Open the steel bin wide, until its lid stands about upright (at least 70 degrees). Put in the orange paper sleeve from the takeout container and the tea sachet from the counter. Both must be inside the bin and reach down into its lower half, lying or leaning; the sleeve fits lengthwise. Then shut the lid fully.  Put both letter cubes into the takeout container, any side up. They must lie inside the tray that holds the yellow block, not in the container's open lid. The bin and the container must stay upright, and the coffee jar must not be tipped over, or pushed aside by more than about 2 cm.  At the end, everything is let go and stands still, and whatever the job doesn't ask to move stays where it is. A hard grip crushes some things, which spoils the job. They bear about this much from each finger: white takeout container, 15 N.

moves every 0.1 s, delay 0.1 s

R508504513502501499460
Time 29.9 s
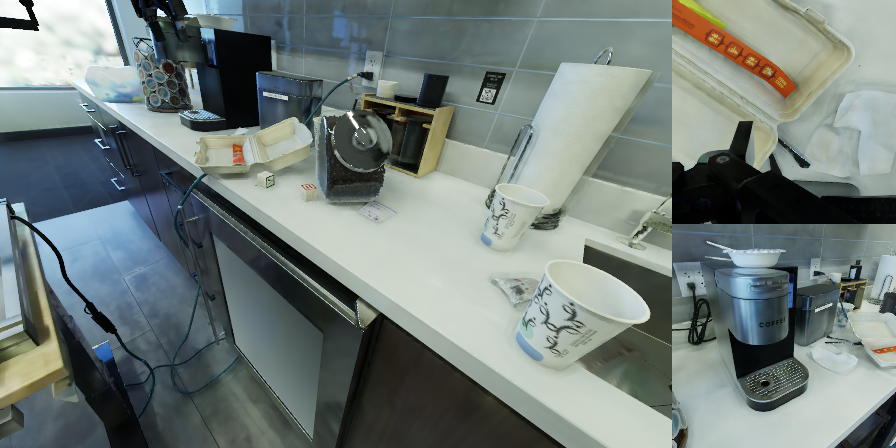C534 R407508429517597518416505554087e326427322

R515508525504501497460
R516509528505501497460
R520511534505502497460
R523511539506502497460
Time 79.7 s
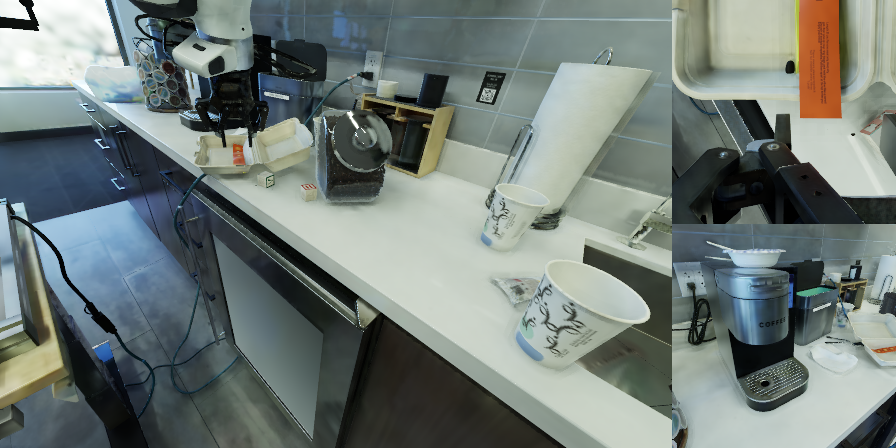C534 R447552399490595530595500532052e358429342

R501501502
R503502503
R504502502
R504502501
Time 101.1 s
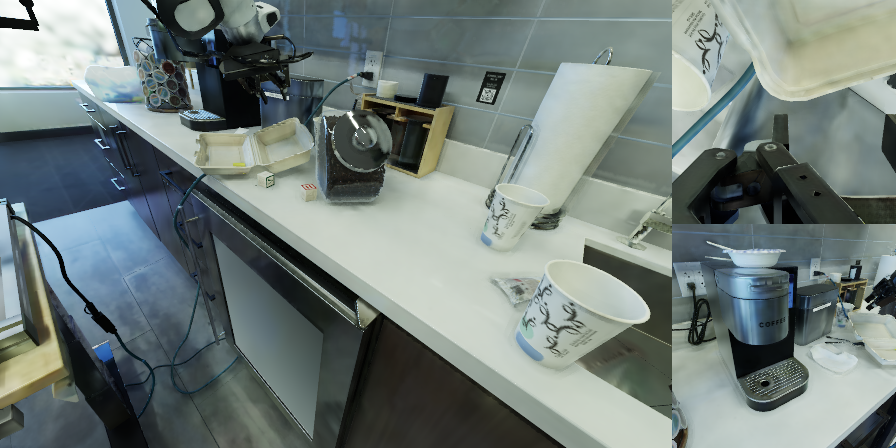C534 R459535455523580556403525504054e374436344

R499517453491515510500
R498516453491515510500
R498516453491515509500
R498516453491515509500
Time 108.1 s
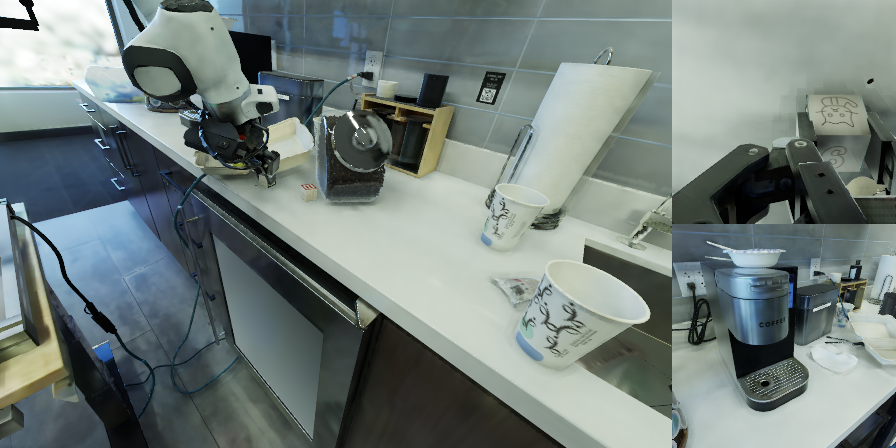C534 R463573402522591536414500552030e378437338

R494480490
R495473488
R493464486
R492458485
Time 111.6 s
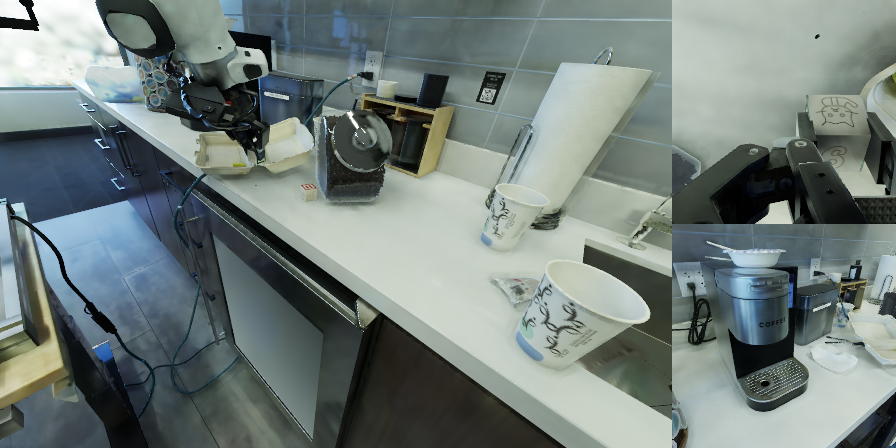C534 R456557403519591538412498547030e360430342

R474479524499494499490
R473480525499494499490
R472482526499493499490
R468483531499492500490
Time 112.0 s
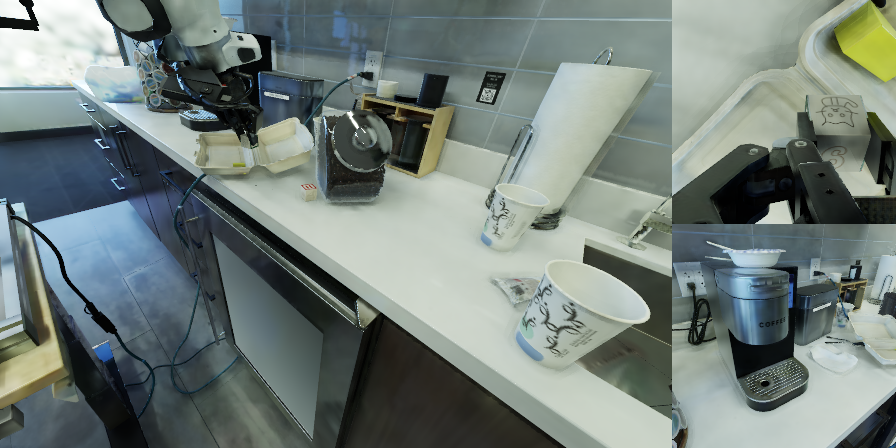C534 R450552412516591539409499541030e353429346

R474486525499494500490
R473489527499494500490
R472492529499495500490
R468495534499494501490
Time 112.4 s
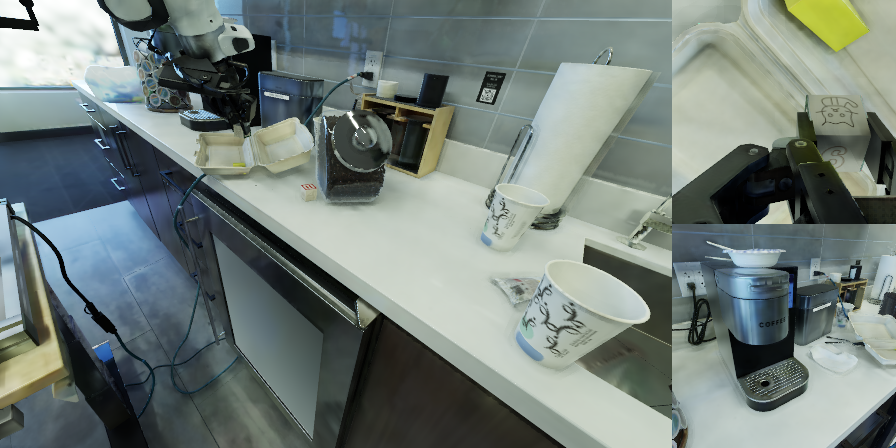C534 R443549421513591540406499533030e349428348

R474496527499496501490
R474503526499495500490
R474511526498495500490
R472517529498494500490
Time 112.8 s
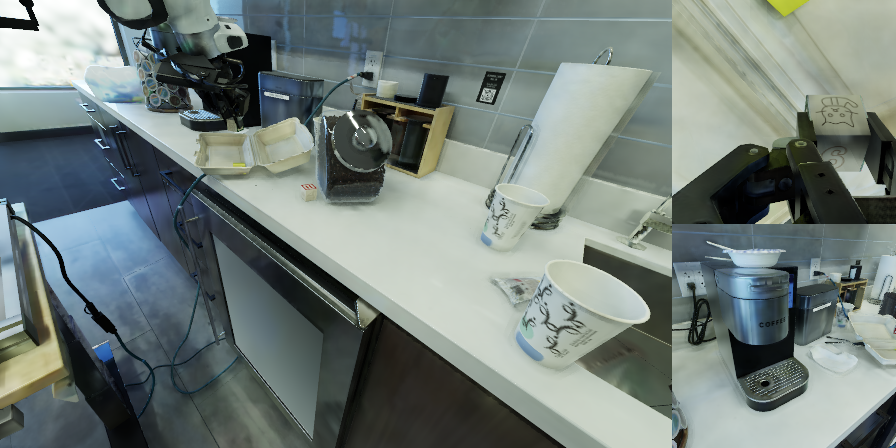C534 R436548430510591541404499527030e348428349

R478516524499496499490
R482522520499497499490
R486525515499497499490
R487527512
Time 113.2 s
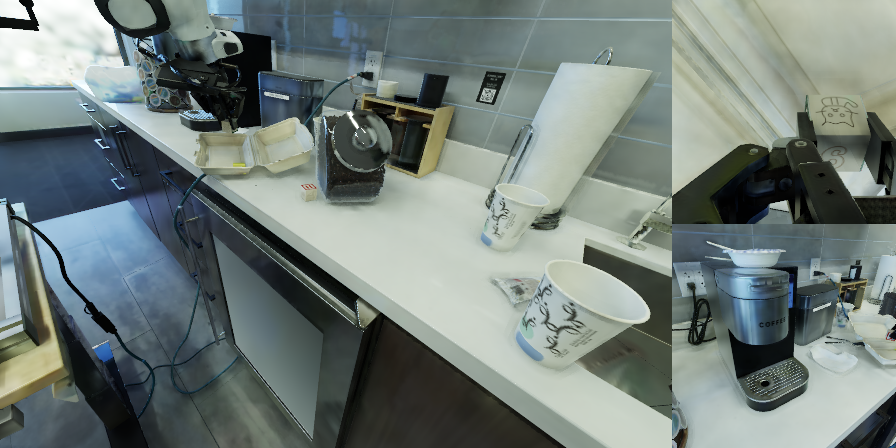C534 R430551437508591540402499522030e351429349

R488524511
R491522508
R494520505
R496518502500500499490
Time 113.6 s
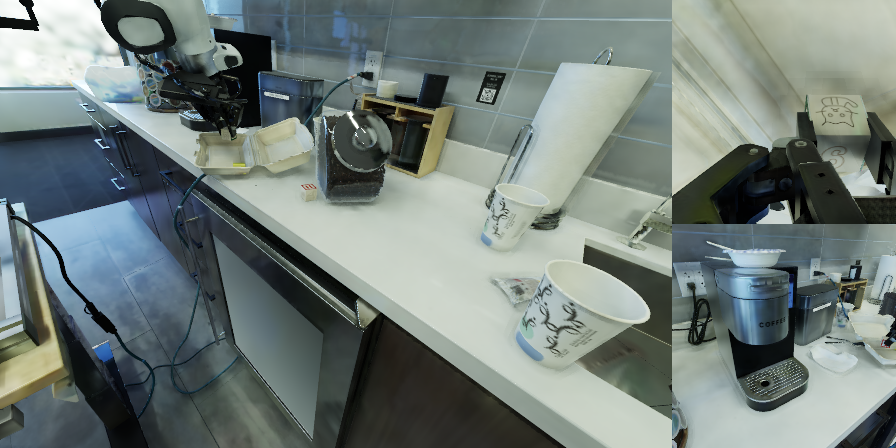C534 R427558441507591540402499519030e360431348

R496516500
R496515500
R496514500
R495513500
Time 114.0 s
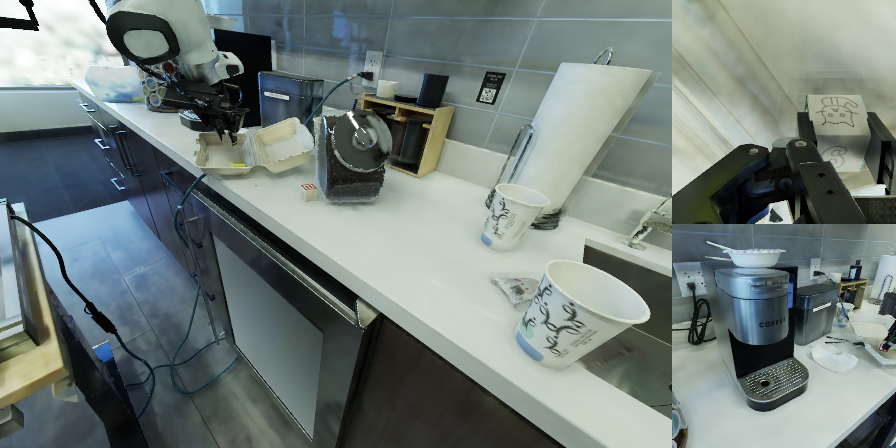C534 R427562441506591540402498518030e365432348

R495512500
R496509499499501498517
R496506499499501498517
R496503499499501498517
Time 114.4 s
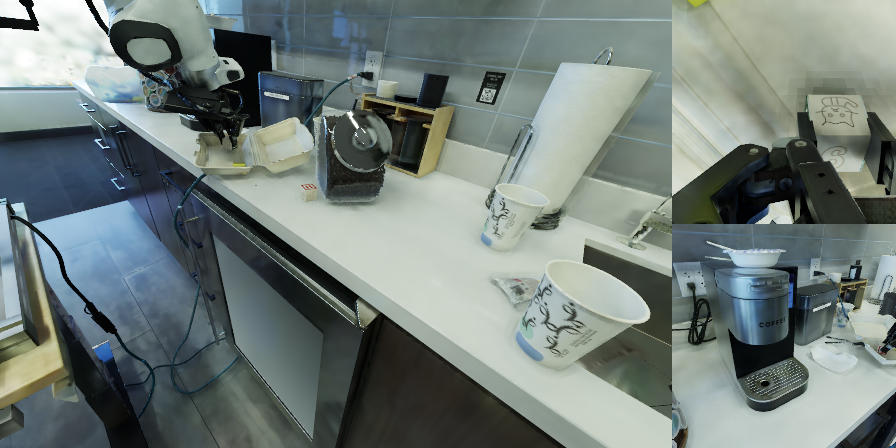C534 R427565441506591540402498518030e368434348

R496502499500501498512
R497502499
R496502498
R496502498
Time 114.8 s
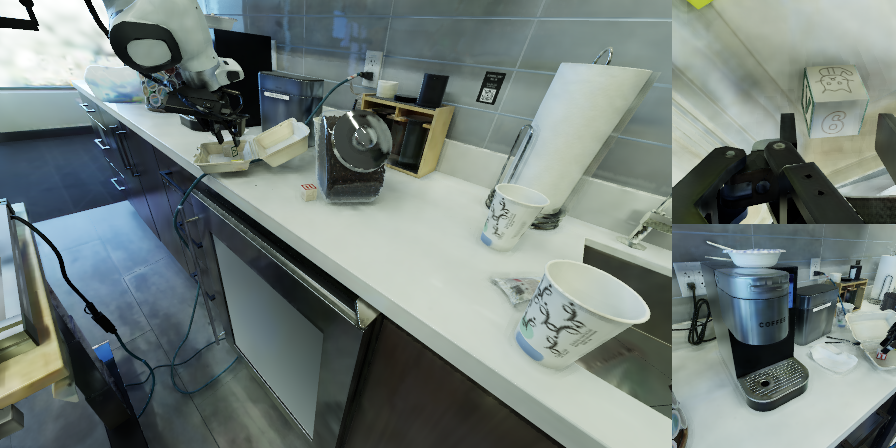C534 R427565441507591541402499518047e368434348

R496501499
R498500499
hold
R501499499
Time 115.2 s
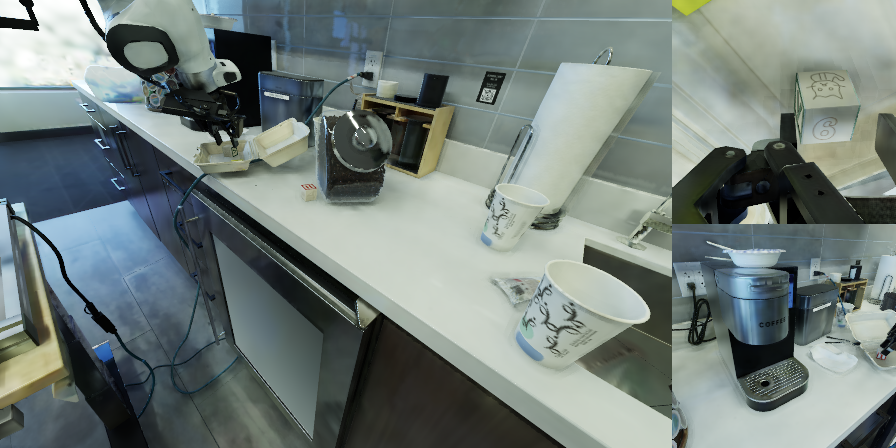C534 R426566441507591540402500519047e368434348

R501498499
R501499499
R501499499
R501499499
R501499499
R501499499
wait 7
R499489494
R499477489
R504464482499503503517
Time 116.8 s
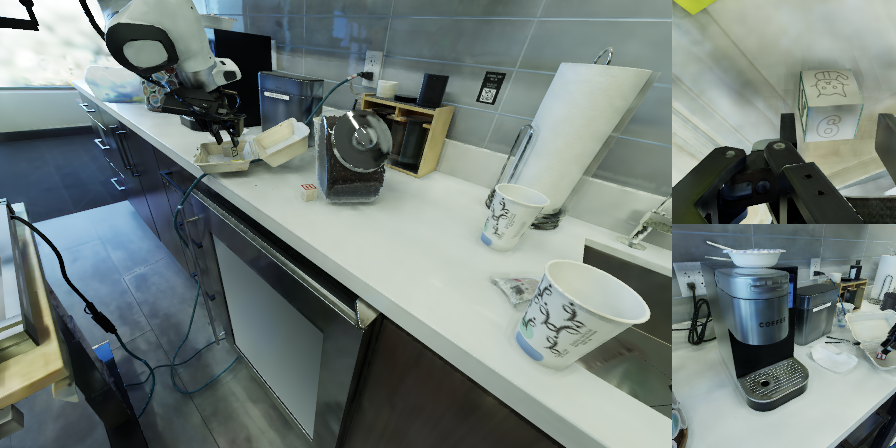C534 R427565441508591541402500520047e366433348

R510456477498504504517
R520460474497507505515
R528465476497509506506
R532473479498511506500
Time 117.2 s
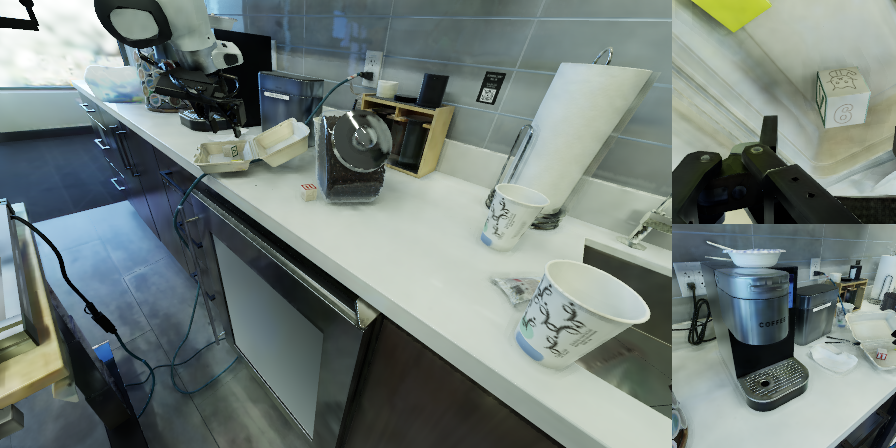C534 R430555433507593537404497526064e355429348

R535484479499513507500
R538492477499513507500
R539497477498513507500
R539501478499513507500
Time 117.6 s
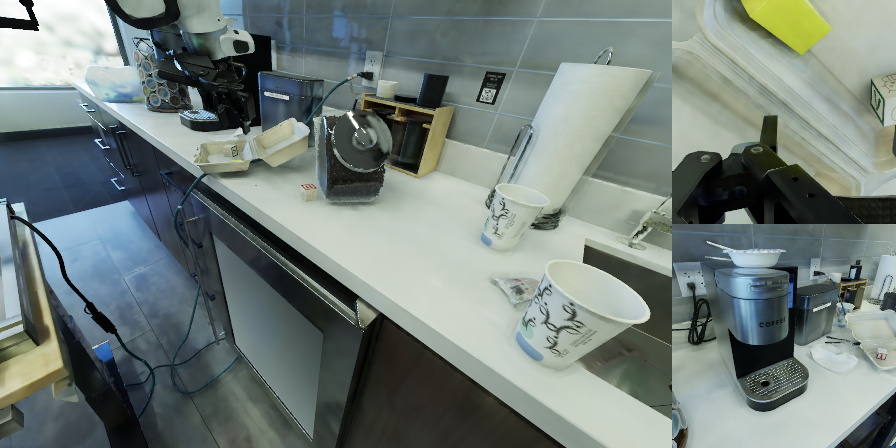C534 R440550423509594532408495539064e352429347

R540504481500513507500
R540506482500513506500
R540508482500513506500
R541509482500514505500
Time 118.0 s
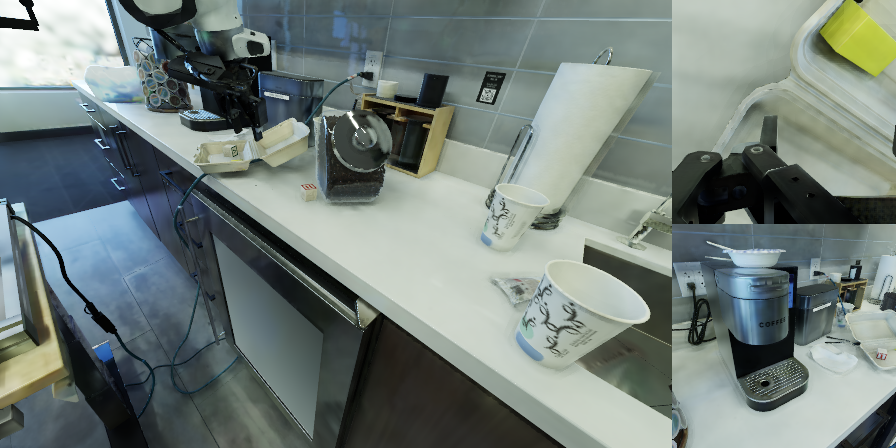C534 R450551414510596527414495551064e357429345

R541509482500514505500
R541510483500514505500
R540511483500513504500
R540512484500513504500
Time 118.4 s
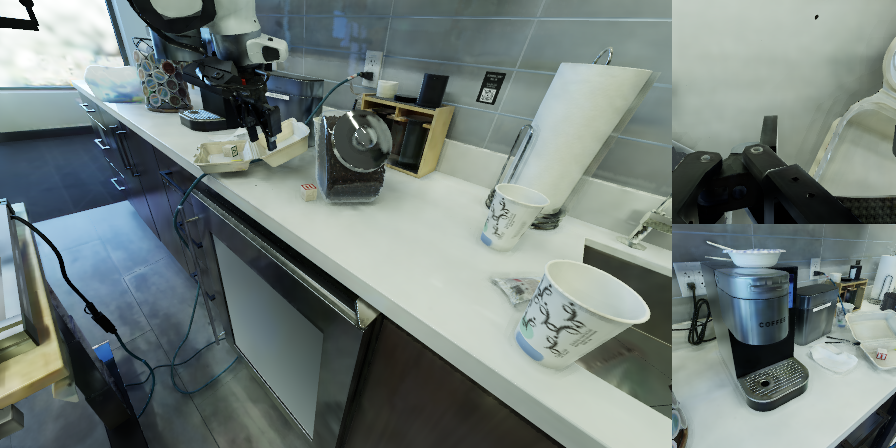C534 R463553403513597521425496565064e365431341

R540513483500513503500
R541514482499513503500
R539514484499513503500
R530512491500509503500
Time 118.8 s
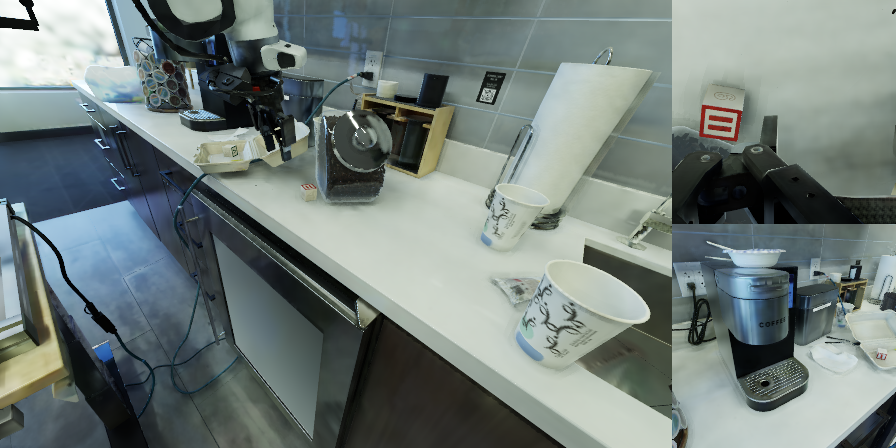C534 R472554395516597517434498575064e371434338

R526512494500508502500
R523512496500506502500
R521511496500506502500
R519511497500505502500
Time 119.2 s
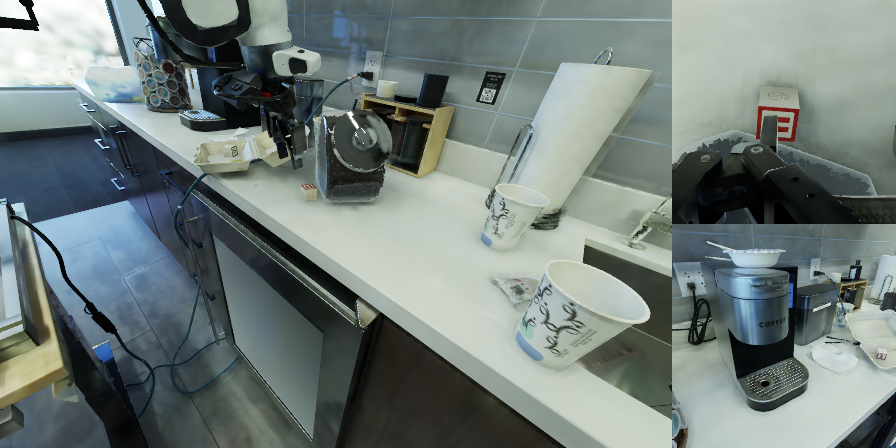C534 R480556389518598513442500582064e376436337

R517511498500504502500
R514511499500503502500
R513511500500503502500
R512511501501503502500
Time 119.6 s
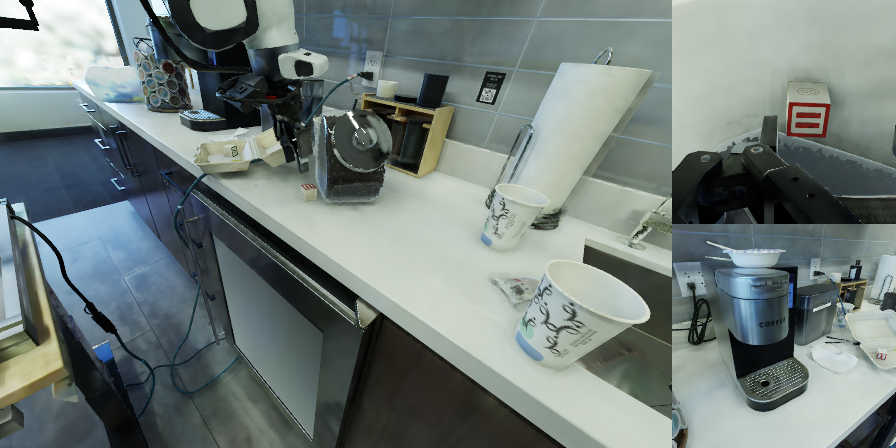C534 R484557386519598511447501584064e378437337

R512511501501502502500
R512511501501502502500
R510510502
R508510504
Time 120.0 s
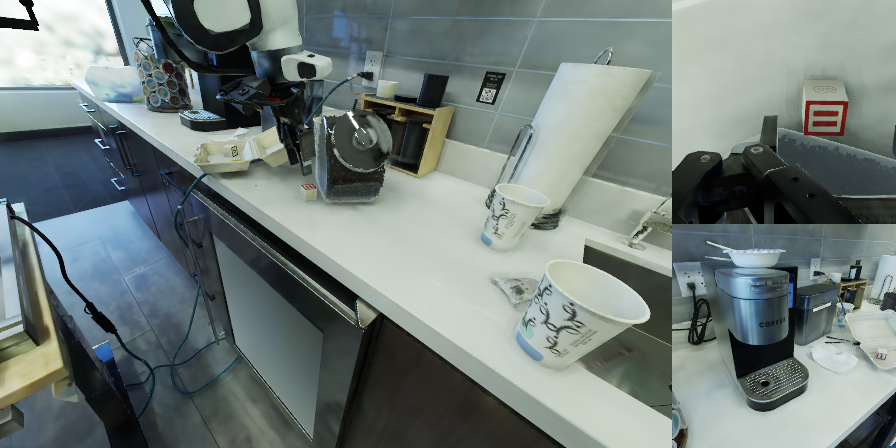C534 R486558384520598510449502586064e379438337

R506509506
R505509507
R504509507
R504509506
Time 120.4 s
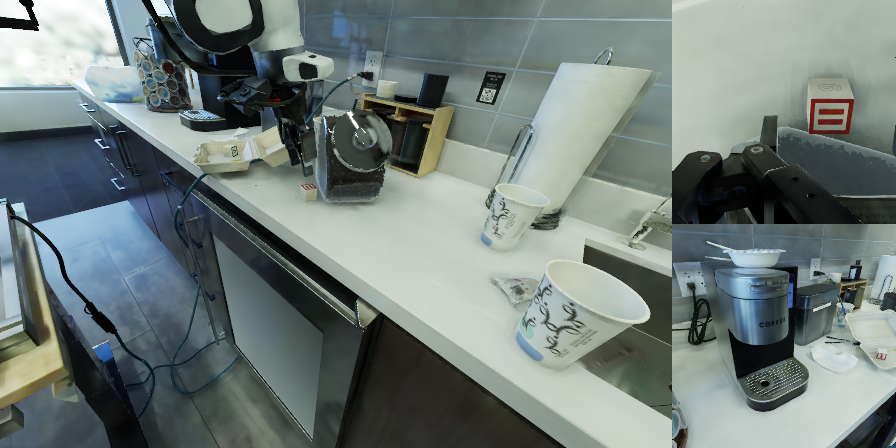C534 R487558384520597510450502586064e380438336

R504509505
R504507503
R503504502
R501500500
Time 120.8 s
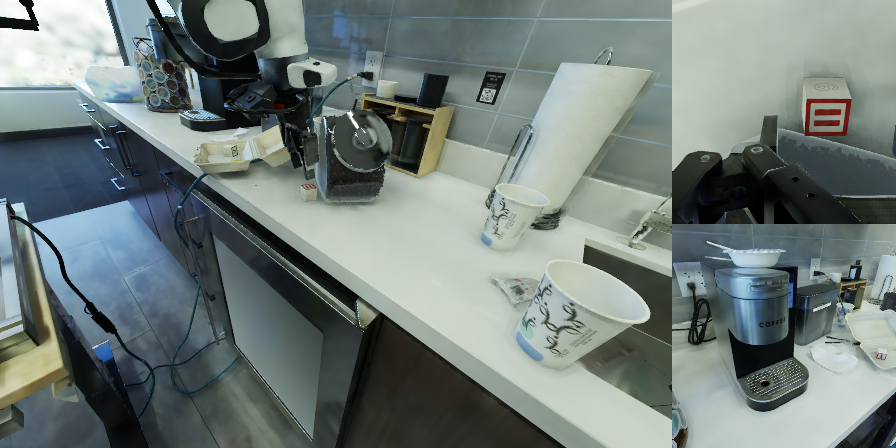C534 R487560386518598511450500586064e382440336

R500498500
R498497499
R498497499
R497498499
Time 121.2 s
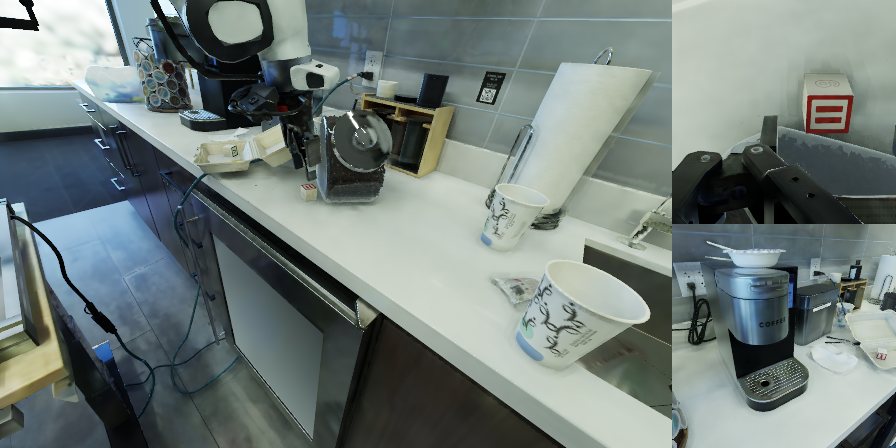C534 R488560386518598511450500586064e383440336

R498498498
R498498498
R498498498
R498498498
R498498498
R498499498
R497500499
